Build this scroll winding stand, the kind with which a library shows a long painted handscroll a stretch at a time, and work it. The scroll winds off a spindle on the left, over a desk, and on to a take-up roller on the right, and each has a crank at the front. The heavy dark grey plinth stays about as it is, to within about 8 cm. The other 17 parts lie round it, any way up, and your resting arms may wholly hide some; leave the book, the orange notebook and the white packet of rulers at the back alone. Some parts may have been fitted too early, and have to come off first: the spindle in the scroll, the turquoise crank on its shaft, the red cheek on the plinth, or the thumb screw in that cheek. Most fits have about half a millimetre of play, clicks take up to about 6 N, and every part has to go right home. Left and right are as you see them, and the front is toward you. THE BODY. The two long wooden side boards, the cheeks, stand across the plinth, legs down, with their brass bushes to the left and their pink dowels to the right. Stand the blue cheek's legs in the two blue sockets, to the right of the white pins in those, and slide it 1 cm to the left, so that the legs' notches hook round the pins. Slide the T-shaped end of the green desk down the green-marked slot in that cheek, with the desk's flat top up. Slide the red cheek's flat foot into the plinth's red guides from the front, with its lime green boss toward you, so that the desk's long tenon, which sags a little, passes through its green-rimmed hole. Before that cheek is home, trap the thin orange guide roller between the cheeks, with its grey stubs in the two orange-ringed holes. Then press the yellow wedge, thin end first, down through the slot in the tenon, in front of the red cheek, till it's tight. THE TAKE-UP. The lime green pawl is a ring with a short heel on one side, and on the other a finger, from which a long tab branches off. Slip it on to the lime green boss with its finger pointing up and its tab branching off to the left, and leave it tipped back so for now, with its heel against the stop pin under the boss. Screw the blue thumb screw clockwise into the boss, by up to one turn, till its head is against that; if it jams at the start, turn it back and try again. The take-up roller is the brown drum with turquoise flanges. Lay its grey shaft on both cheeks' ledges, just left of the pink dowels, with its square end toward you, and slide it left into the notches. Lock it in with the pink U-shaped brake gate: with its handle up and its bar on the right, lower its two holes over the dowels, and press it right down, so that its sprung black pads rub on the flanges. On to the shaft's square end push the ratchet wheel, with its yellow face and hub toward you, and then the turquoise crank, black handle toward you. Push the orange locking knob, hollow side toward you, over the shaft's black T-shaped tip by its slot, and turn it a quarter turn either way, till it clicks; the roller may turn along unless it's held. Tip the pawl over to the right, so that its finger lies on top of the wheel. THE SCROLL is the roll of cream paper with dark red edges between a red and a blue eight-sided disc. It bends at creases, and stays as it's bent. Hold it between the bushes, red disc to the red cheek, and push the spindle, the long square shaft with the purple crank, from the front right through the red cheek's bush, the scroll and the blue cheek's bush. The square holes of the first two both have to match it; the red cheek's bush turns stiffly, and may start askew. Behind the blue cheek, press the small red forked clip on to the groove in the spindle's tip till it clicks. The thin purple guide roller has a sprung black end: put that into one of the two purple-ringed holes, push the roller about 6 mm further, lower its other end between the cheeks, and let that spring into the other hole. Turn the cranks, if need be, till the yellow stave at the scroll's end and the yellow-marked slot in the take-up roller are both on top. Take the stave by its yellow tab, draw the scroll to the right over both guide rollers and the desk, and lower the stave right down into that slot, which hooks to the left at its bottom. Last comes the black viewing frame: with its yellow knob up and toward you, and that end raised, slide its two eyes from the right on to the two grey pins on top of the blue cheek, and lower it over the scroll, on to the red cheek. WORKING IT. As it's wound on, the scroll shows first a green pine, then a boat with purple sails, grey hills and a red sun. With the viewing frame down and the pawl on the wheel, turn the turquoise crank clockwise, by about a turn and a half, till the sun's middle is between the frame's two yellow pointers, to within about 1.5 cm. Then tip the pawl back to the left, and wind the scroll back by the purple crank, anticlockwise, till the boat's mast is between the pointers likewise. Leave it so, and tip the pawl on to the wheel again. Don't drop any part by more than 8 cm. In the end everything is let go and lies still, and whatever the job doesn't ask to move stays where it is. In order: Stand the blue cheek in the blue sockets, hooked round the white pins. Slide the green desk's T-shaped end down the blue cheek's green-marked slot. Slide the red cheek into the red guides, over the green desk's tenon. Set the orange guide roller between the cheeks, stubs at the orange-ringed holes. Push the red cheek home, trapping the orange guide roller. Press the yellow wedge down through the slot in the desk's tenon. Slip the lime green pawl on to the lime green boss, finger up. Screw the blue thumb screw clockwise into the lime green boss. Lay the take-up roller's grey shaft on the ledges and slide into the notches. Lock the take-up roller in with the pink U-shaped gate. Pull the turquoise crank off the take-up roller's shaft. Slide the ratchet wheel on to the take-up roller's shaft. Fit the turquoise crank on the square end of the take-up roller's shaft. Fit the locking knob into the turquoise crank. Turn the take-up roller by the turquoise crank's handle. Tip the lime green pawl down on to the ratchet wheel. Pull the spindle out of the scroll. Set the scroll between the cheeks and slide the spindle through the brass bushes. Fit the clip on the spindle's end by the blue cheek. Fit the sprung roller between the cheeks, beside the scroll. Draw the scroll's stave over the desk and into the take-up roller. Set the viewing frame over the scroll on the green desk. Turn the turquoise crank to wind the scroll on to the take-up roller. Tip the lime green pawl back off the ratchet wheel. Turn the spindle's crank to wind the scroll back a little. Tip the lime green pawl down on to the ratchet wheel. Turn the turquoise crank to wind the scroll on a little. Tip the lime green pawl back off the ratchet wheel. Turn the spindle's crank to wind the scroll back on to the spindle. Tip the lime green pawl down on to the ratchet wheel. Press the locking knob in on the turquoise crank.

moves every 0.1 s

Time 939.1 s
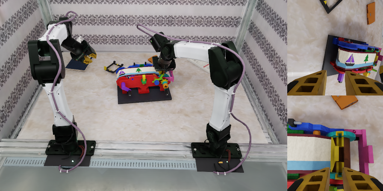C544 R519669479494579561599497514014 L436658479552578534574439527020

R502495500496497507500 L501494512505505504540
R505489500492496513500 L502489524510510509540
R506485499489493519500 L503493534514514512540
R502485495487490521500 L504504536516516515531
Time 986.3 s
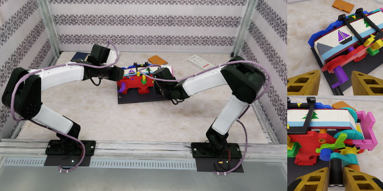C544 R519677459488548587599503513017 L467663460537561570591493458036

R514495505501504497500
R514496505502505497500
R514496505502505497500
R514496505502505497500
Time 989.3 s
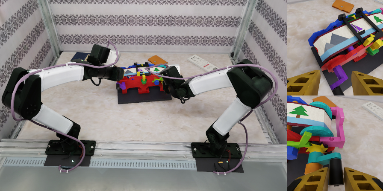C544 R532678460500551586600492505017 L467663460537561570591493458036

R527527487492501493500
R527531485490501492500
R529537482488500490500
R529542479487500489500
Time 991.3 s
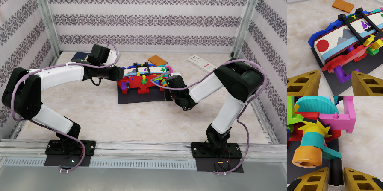C544 R531691461489551585599500513017 L467663460537561570591493458036

R457520482494483507500
R452512485496483509500
R448505487498483511500
R444497490499483513500
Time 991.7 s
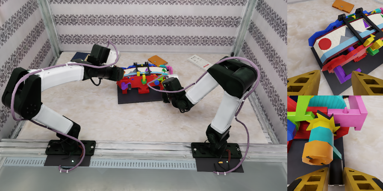C544 R529692460490550586599499512017 L467663460537561570591493458036

R440489492501483516500
R438482495503483518500
R435475497505484519500
R434468499506485521500
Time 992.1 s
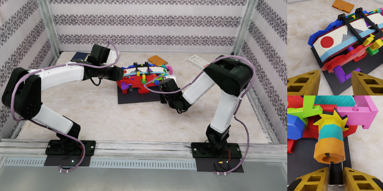C544 R526693460490550586599499512017 L467663460537561570591493458036

R434461500508485522500
R438461501508485522500
R439456503510487523500
R440456503510486523500
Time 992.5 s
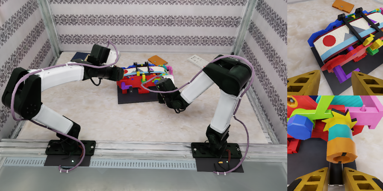C544 R524693460491550586599499511017 L467663460537561570591493458036

R441457503510486523500
R440451505512488524500
R440451505512488525500
R441451505512488525500
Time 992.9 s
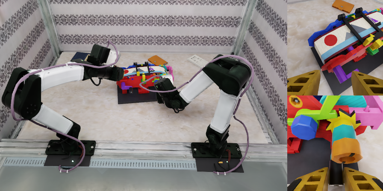C544 R523692459491551586599498511017 L467663460537561570591493458036

R443452506512488525500
R444452506512488525500
R444452506512488525500
R444452506512488525500
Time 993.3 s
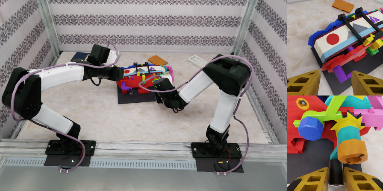C544 R520691459489550586599500513017 L467663460537561570591493458036

R449448508513490524500
R462451510513494521500
R473458510510496516500
R477461509509498514500
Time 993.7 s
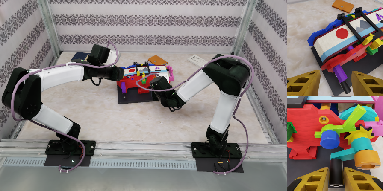C544 R516687459488547587599502513017 L467663460537561570591493458036

R482465508507498512500
R485468507506499511500
R488471507505499510500
R489474507505499511500
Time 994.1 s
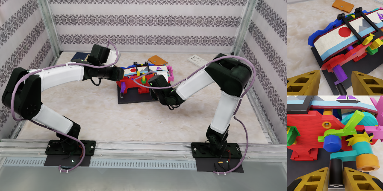C544 R516685459489548587599500512017 L467663460537561570591493458036

R491478505505499509500
R494481504504499508500
R496484503503500506500
R497485503502500506500
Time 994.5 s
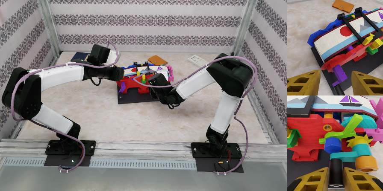C544 R516684459490548587599500512017 L467663460537561570591493458036

R497487503502500506500
R497488503503500506500
R497488503503500506500
R497488503503499506500
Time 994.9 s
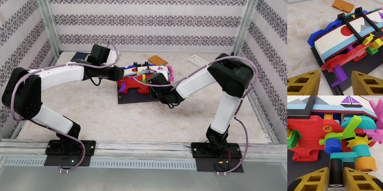C544 R516684459490548587599500512017 L467663460537561570591493458036

R497489503503499506500
R497491503503499505500
R496494503502499505500
R496496502502499504500
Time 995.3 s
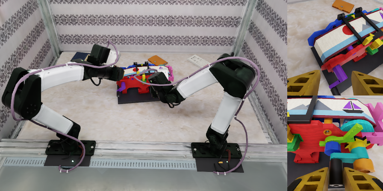C544 R516682459489548587599501512017 L467663460537561570591493458036

R496496502502499504500
R504480507506504505500
R513464512510509506500
R521450516514513507500
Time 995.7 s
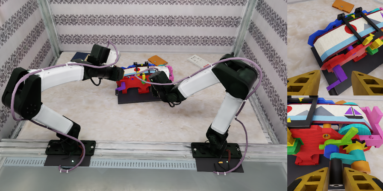C544 R517679459490546588599503510017 L467663460537561570591493458036

R527441520517517507500
R531454518514517502500
R534465516511517498500
R537474513508516495500
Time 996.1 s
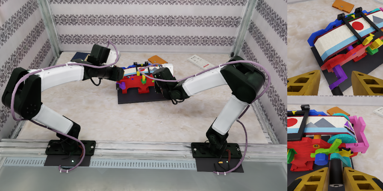C544 R521675460493544589600503506017 L467663460537561570591493458036

R542481511506516491500
R546489508504516489500
R550497505501516486500
R553505502499516485500
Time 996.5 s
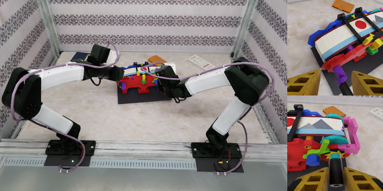C544 R525674460495546589600499506017 L467663460537561570591493458036

R557513498497515482500
R560521494494515480500
R563529490492514478500
R564536486489513476500
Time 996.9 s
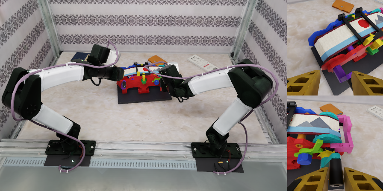C544 R528675461495548588600498506017 L467663460537561570591493458036

R565544482486512474500
R561542482487512475500
R561548478484511474500
R559547478485511473500
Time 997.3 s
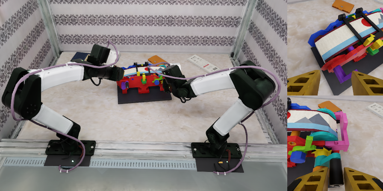C544 R531676460494549587600499507017 L467663460537561570591493458036

R559546478485511473500
R557545479486511473500
R557545479485511473500
R557545479485512472500
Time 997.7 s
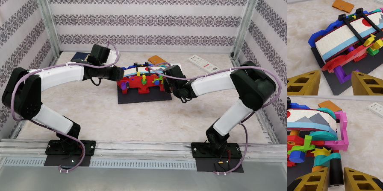C544 R531676460494550587600500508017 L467663460537561570591493458036

R557545479485512472500
R557545479485512472500
R557545479485512472500
R557545479485512472500
R557545479485512472500
R557545479485512472500
R557545479486512472500
R557545479486512472500
R500500500500500500500
hold
R502502500
R505504500499501497500
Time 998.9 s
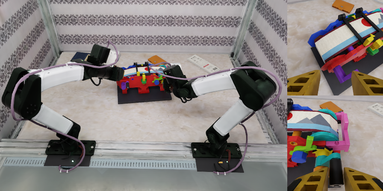C544 R530676460492549587600501508017 L467663460537561570591493458036

R505504500499502497500
R505504499499502497500
R505504500499502497500
R505506498498501497490
R504508497497500497490
R504508497497500497519
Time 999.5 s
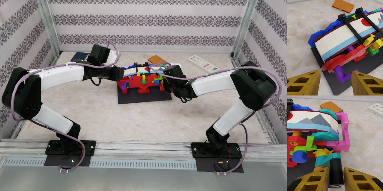C544 R530676460492549587600501508018 L467663460537561570591493458036

R504508497497500497519
R504509497497500496515
R505518494494499495500
R505525492492499493500
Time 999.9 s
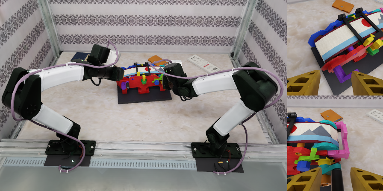C544 R530671462492544589600504507034 L467663460537561570591493458036

R505524492492498493500
R505524492492498493500
R504522493493499494500
R509517486493501494500
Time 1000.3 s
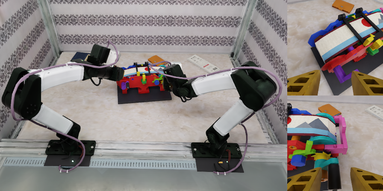C544 R531675461494549587600500507034 L467663460537561570591493458036

R513510481494504495500
R513503482497505497500
R510492483500505499500
R509487484502505500500
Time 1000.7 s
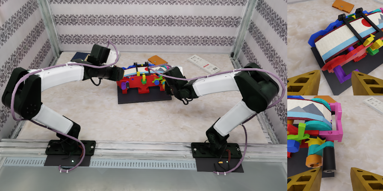C544 R533678456498553584600496505034 L467663460537561570591493458036

R503483486504501502500
R496479490505498504500
R495483494505498504500
R497489497504499502500
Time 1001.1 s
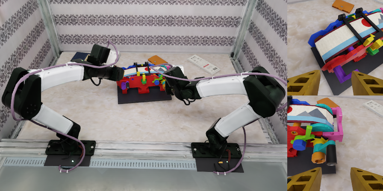C544 R533674453495551586600498507034 L467663460537561570591493458036

R499493498
R499493499
R499493499
R500493499
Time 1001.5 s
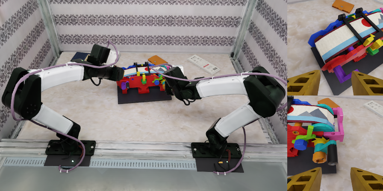C544 R532674453495551586600498507034 L467663460537561570591493458036

R500493499
R501495500
R500497500
hold
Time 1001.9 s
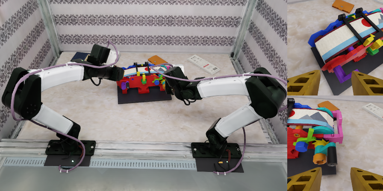C544 R533672453495549587600498507034 L467663460537561570591493458036

hold
hold
R504487498495497498500
R508474495490493495500
R509462495484489493500
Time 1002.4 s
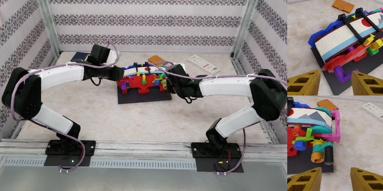C544 R534668452495552585600497508034 L467663460537561570591493458036

R508458496481485492500
R502476497476481490500
R497494497472478489500
R484514505470476491500
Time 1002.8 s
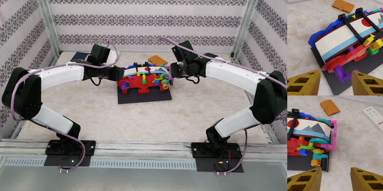C544 R537655456490565575598493519034 L467663460537561570591493458036

R475524511470477493500
R475523507477480497500
R476518506482483500500
R479512506487487503500
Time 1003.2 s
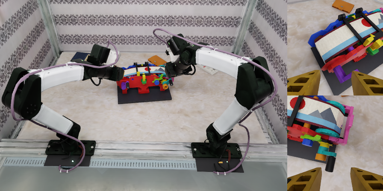C544 R532662460485580558594492535034 L467663460537561570591493458036

R480509510490489504500
R481509510491491504500
R484507509492492504500
R485503509494493504500
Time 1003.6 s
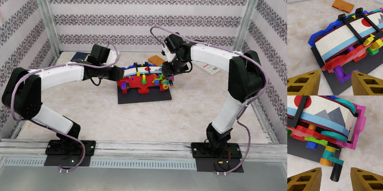C544 R528666463482584551592495540034 L467663460537561570591493458036

R487503508494494504500
R488503507494494503500
R488504507494495503500
R488504506494495503500
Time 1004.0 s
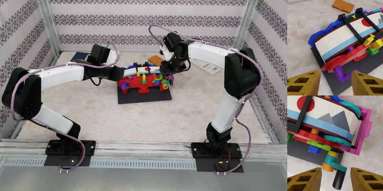C544 R526667465480585549591497542034 L467663460537561570591493458036

R490503504495495503500
R492502503496496503500
R494500502496497503500
R494500502496497503500
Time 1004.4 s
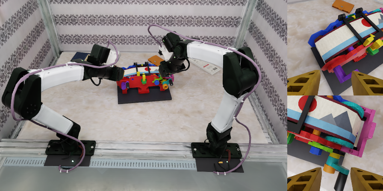C544 R525667465480586547590497543034 L467663460537561570591493458036

R494500502497497503500
R494500502497497503500
R495500501497497502500
R497500500498498502500
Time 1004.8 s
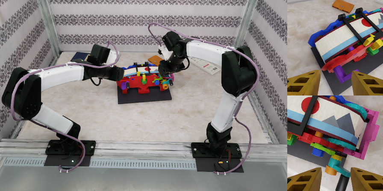C544 R524667466477586545589500545034 L467663460537561570591493458036

hold
hold
hold
hold
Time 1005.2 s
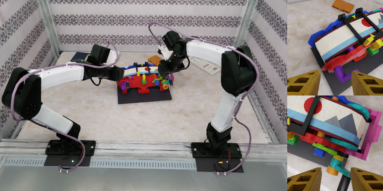C544 R524667466476586544589501546034 L467663460537561570591493458036

hold
R499506505
R497510510501501500500
R496513513502501501500
R495511513503500501500
R496509513504500502500
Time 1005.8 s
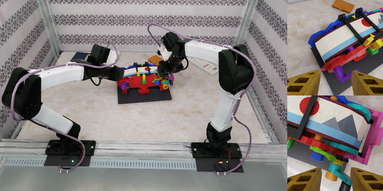C544 R523670468476587544589501546034 L467663460537561570591493458036

R496510510503500501500
R497513509
R497514508
R498514505500500500500
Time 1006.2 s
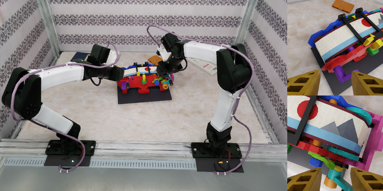C544 R522672470476586545589501546034 L467663460537561570591493458036

R499514501499500499500
R499512500
R499510500
R499509500
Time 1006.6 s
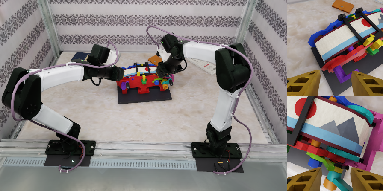C544 R522673470476587544589501546034 L467663460537561570591493458036

R499508500
R499509500
R499508500
R499507501
R499503502
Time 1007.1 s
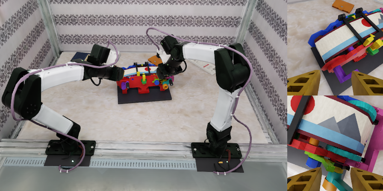C544 R522675470477587543589501546034 L467663460537561570591493458036

R500500502
hold
hold
hold
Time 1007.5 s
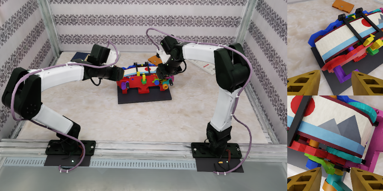C544 R522675470476587544589501546034 L467663460537561570591493458036

R496499500499503499500
R493500499498504499500
R491499499498505499500
R490496499499505498500
R489492500500505499500
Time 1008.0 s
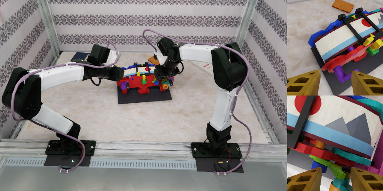C544 R519677469477588543589501545034 L467663460537561570591493458036

R489491500500504499500
R488492500500505499500
R488492500500505499500
R485493499500504499500
